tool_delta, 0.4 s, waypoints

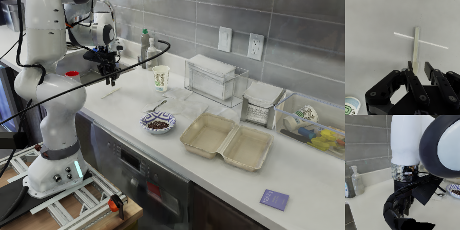R -313 633 1408, 0 100 0, -86 0 52, 32. Camera 688, 0 50 86, 100 0 0

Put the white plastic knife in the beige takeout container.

R508499550500501501499
